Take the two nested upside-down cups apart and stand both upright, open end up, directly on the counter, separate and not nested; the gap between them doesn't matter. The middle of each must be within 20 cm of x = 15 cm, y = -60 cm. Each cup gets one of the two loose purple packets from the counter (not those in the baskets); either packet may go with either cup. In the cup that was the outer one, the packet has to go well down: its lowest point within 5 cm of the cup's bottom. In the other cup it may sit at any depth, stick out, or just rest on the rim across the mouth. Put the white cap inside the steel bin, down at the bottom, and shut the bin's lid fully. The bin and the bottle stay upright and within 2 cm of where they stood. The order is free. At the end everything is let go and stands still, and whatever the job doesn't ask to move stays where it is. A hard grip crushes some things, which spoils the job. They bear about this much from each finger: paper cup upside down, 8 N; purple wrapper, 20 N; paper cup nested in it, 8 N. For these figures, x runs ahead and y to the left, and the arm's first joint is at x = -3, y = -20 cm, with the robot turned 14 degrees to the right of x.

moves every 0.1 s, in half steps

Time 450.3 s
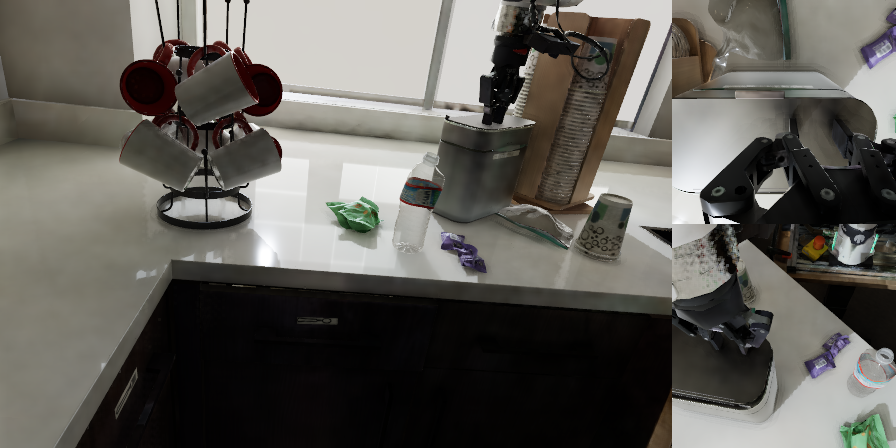C525 R589544491500600501424501435040e626465376

R502512495
R502512495
R502512495
R502498495
R502486495
R505462493496492509500
R508440489495484516500
R525438479496472534500
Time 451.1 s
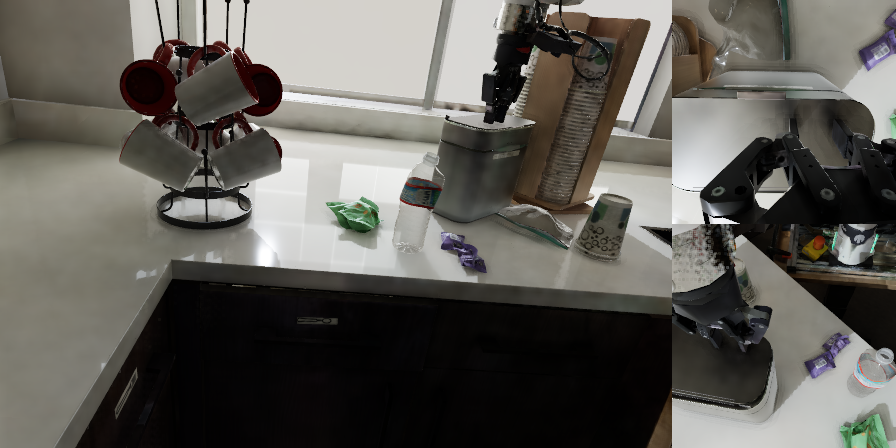C525 R590542490497600501426498432040e627465375

R541440470498462549500
R570464452502458561540
R590486439506458568540
R606508427513462568540
